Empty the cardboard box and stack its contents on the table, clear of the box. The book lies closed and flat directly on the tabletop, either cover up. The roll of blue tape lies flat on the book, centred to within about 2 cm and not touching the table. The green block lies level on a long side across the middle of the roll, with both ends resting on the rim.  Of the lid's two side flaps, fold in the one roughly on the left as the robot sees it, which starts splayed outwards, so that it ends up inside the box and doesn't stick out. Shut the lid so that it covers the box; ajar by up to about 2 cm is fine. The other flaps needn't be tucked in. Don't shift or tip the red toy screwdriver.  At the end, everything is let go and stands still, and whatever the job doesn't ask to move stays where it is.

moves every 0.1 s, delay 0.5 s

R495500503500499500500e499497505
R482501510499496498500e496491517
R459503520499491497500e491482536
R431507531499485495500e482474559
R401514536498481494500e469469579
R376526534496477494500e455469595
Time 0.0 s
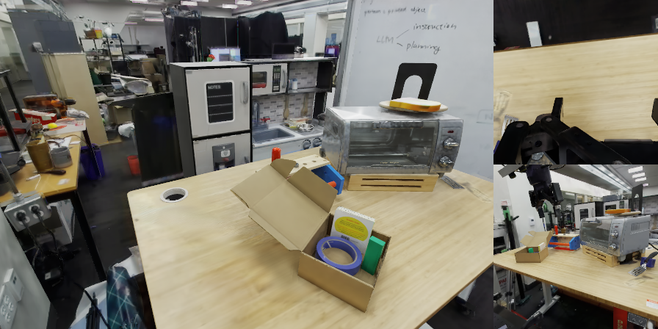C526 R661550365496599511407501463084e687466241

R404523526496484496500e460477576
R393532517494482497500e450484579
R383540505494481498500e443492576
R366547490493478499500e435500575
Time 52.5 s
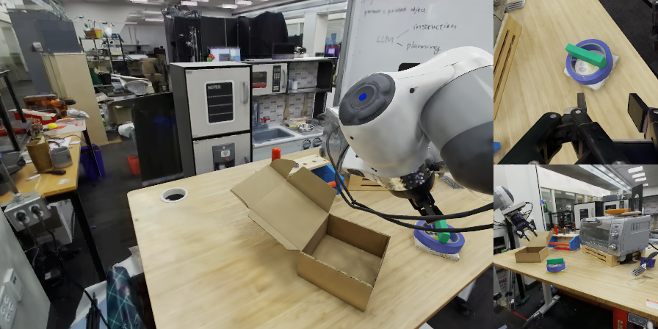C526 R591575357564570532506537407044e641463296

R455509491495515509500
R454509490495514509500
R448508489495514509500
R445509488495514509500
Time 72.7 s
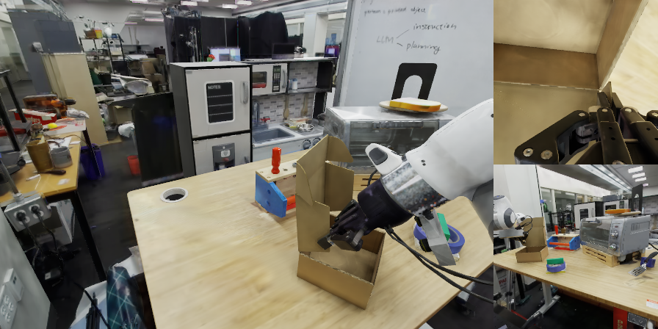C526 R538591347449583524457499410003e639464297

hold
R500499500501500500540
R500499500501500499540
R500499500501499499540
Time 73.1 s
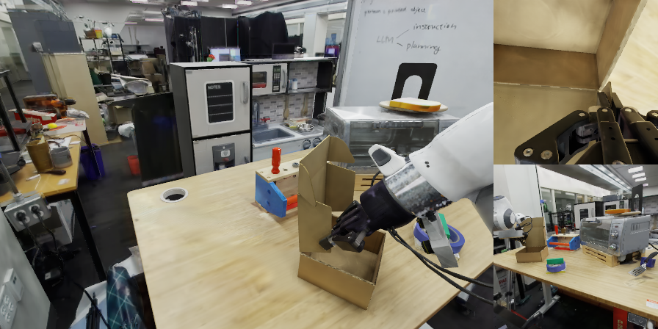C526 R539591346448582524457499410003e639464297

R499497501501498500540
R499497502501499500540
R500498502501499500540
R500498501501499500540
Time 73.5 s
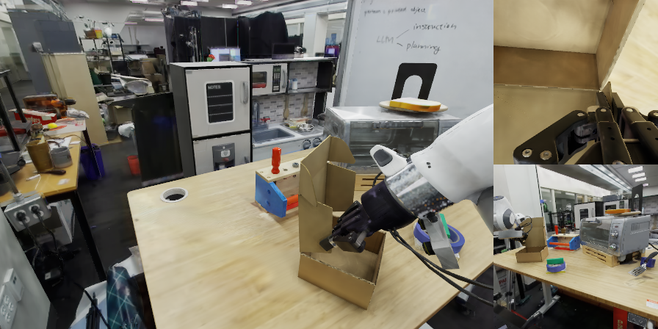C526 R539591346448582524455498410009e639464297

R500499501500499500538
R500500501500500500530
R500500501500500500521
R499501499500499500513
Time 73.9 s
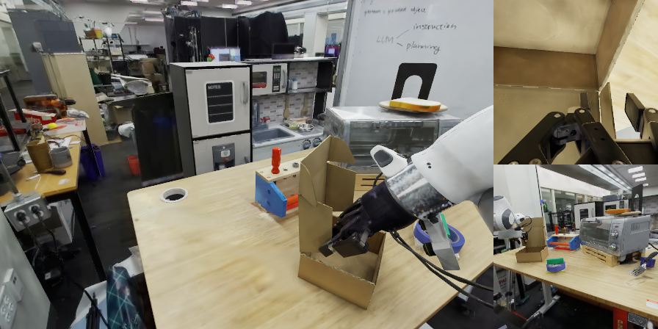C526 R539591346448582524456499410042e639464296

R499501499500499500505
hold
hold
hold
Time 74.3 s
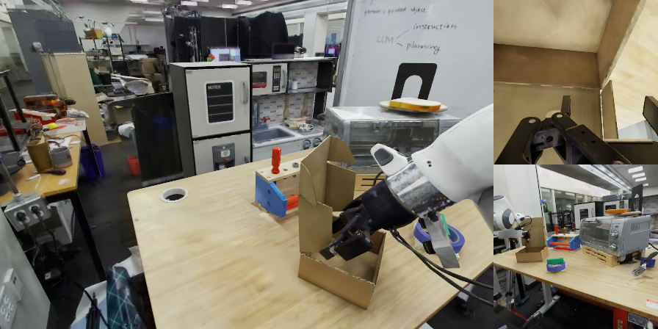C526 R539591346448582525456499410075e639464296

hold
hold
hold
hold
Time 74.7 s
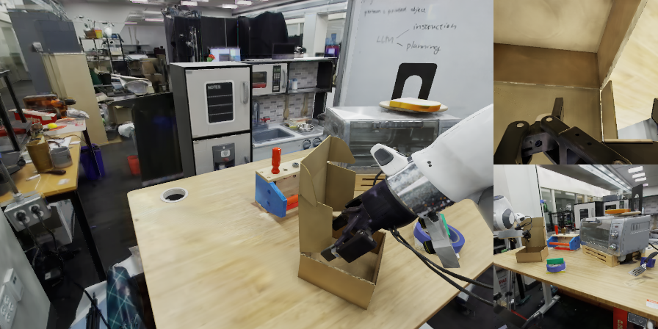C526 R539591346448582525457499410084e639464296

hold
hold
R509481497
R518462493499501499500
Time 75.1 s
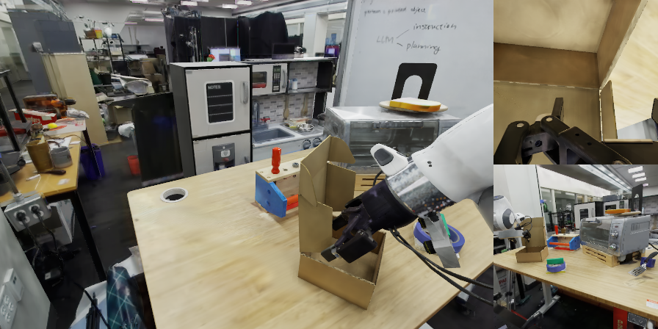C526 R539591346448582524457500410084e640464296

R519456505501504497500
R522458513501506493500
R518467510499505493500
R511478497496502494500
R509468497492501491500e524491472
R508455504489502486500
R507437516488504484500
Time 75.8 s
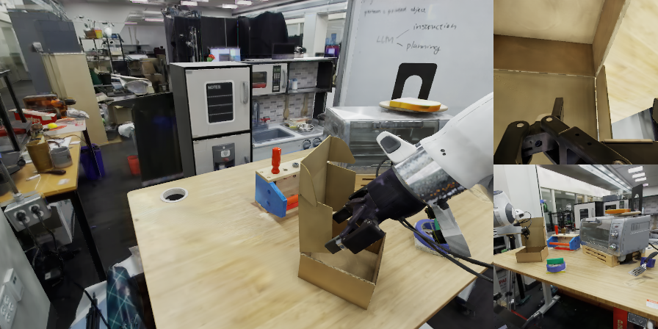C526 R541583346447582524457499410084e646461294

R505426526488506483500
R504425528488508483500
R500433530488508482500
R495441532488509481500
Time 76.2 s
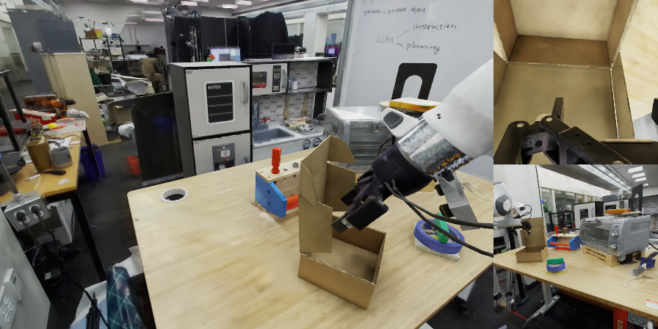C526 R544576349456586525451500413084e652458287

R481462534490507485500
R468481535492505489500
R463497531493503492500
R462507526494502494500
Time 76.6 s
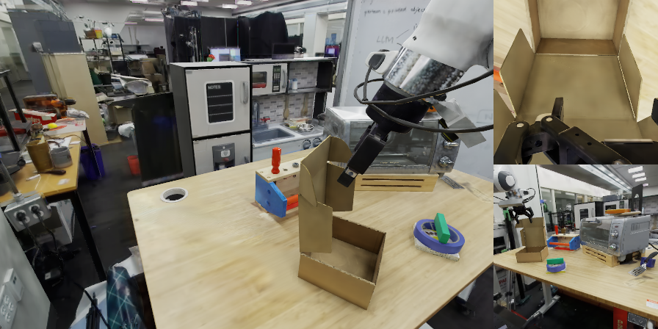C526 R547555356473595517446499416084e658457283

R466508521495501496500
R470506516496501497500
R475503511497501497500
R479501507497501497500
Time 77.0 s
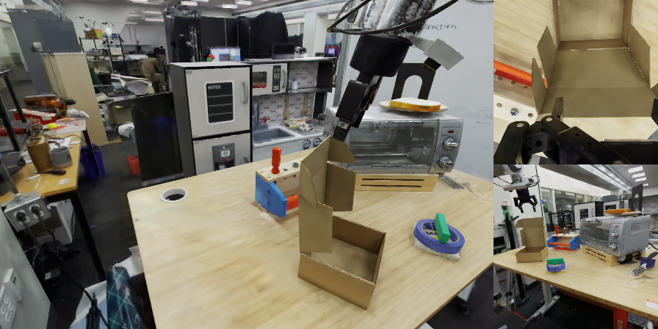C526 R546541366487598511441501420084e652459289

R481500504498500497500
R482501502498500498500
R483501500
R483502499498500498500
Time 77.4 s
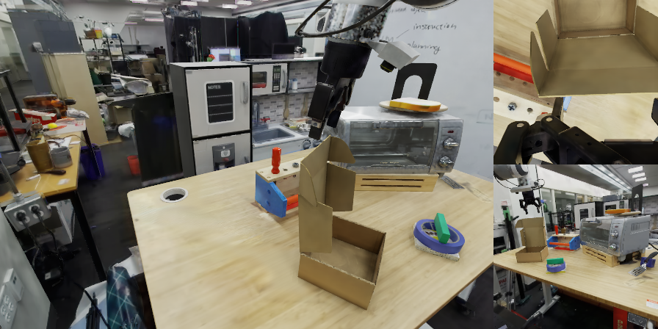C526 R538544373490599508439500421084e643463298

R484502499498500498500
R486501497498500498500
R489501496
R491500494
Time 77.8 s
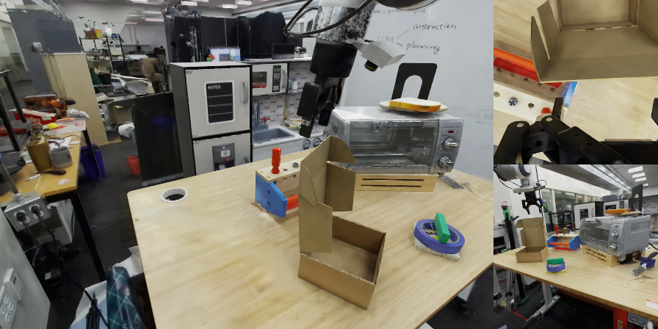C526 R535544376491599507439500421084e639466302

R492500493
R493500493
R493500492
R494500494
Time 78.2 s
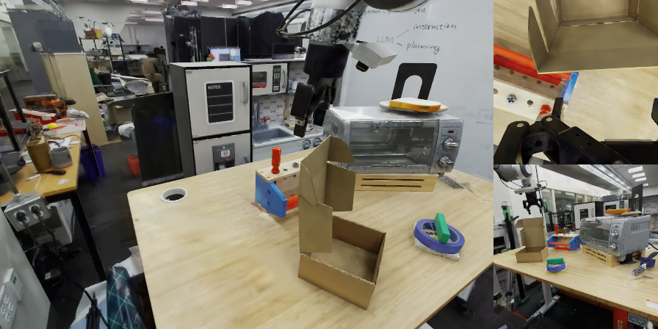C526 R533545378492599507438500421084e637468304

R496500497
hold
hold
hold
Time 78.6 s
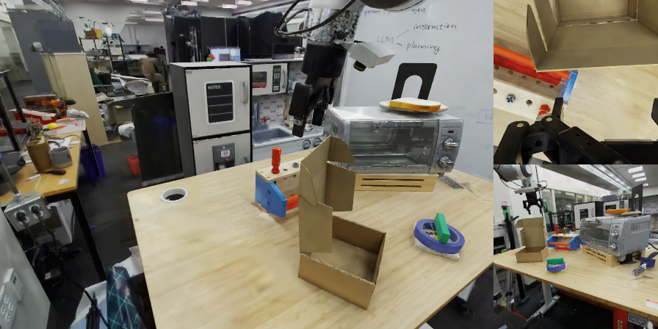C526 R532545378492600506438500421084e636468305

hold
hold
hold
hold
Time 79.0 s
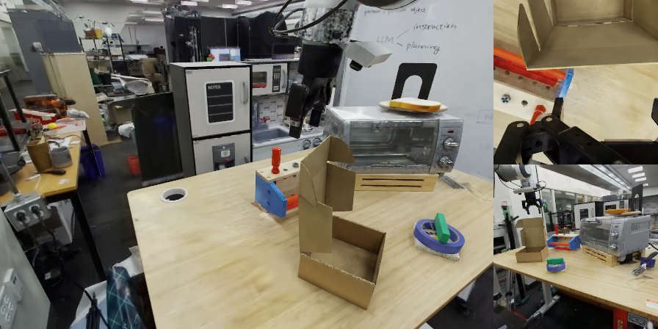C526 R531545376493600506438500421084e635469305

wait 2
R499515499500499500500
R497530499500498500500
R495543500
R493551502500497501500
R492554504501496501500
R492552504502496502500
R496551502502495502500
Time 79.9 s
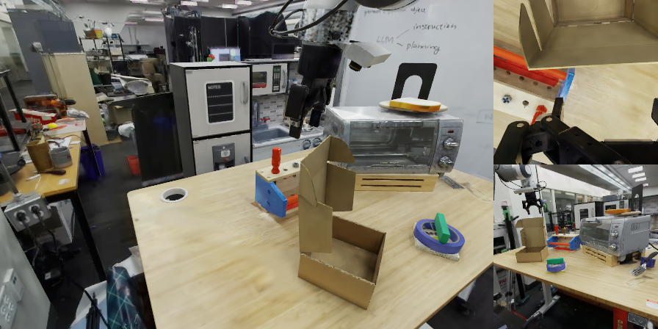C526 R531546377494600505438500421084e634470305

R500550500502495502500
R503535500503495501500
R514520493503496501500
R524507486503497502500
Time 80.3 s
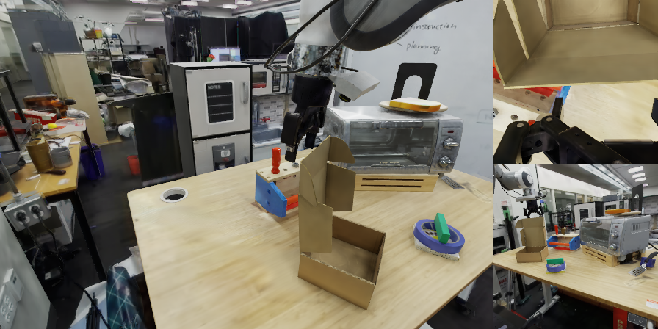C526 R529560376495600503439500421084e631472308

R534500480503497502500
R542497475502497501500
R536495480502498501500
R535498480502498502500
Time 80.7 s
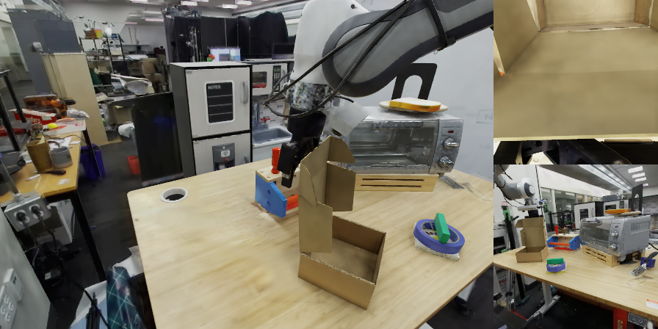C526 R528573376495600503441499419084e629474309

R533501482501498502500
R532504482
R525503487501498503500
R521503488501498503500
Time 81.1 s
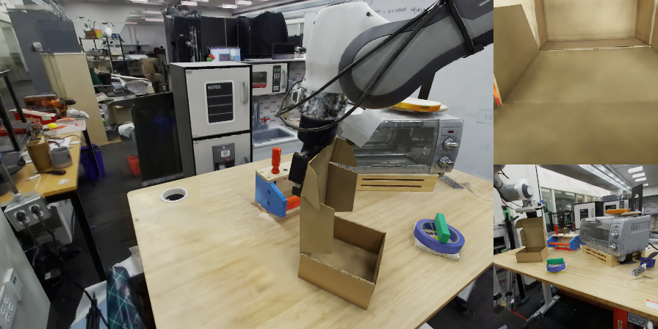C526 R535575371496600503442500419084e633471306

R518503490500499503500
R517504490500499503500
R515504491500499503500
R514503492500499503500
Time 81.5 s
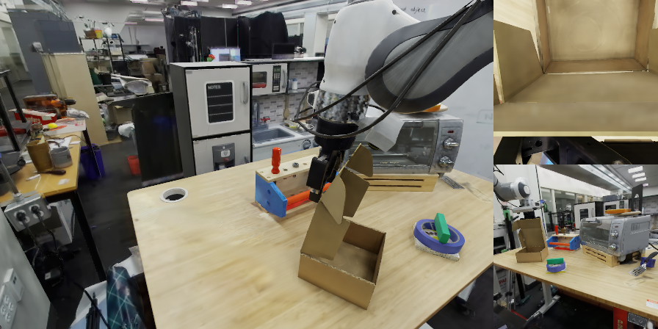C526 R542575366497600504442501419084e638467302

R513503492500499503500
R513503493500499504500
R512502493500499504500
R510501495500499504500
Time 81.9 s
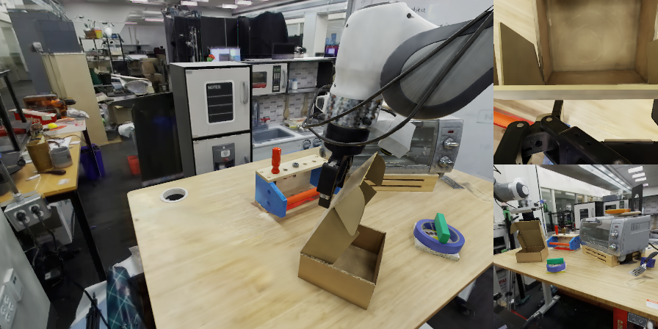C526 R546577364497600504442502419084e640465300

R508500496500498503500
R506499497500498503500
R505499498500498503500
R505498498500499503500
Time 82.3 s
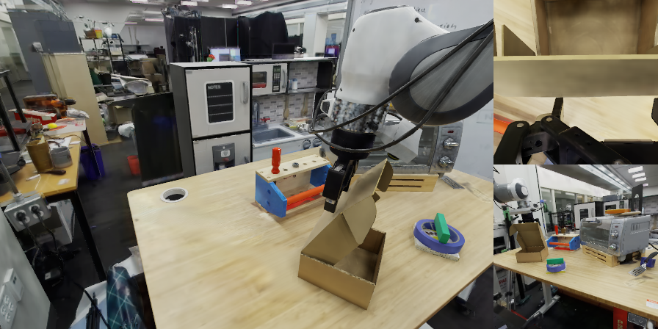C526 R548578362498600504442502419084e641464299

R505498498500499503500
R504498498501499503500
R503499498
R502499498
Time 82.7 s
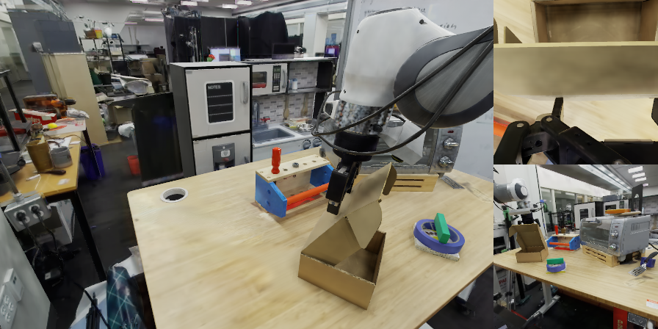C526 R549579361498600504442502419084e642464298

R500500498
hold
R498501500
R498501500
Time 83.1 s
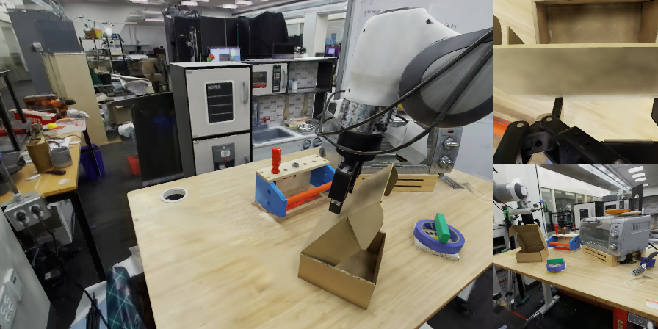C526 R551578361496600504442501418084e643463298

R498501501
R498501501
R498501501
R498501501
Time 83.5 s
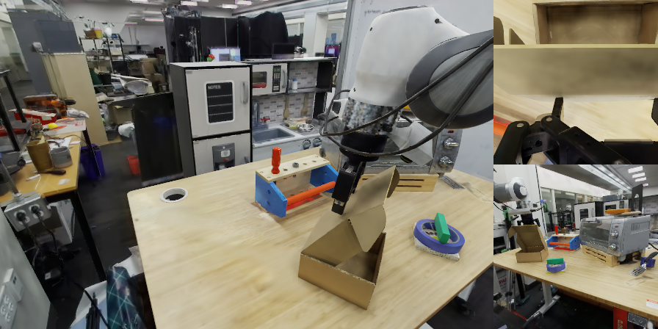C526 R551578361495600504443501418084e644462297

R498501501
R498501501
R498501501
R498501501
R498501501
R498500501
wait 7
R510509493
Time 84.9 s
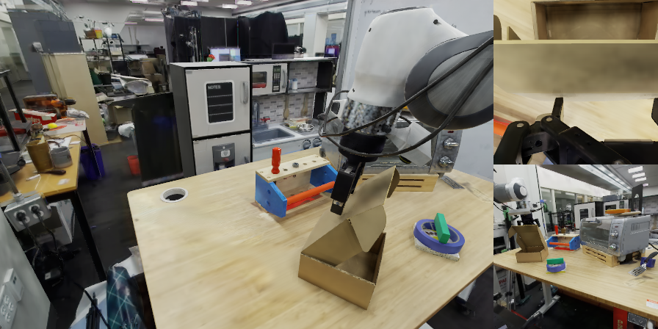C526 R551578361494600504443500418084e644462297

R519517487499500499500
R526527483
R530532480
R529535481
R526533483
R521525487
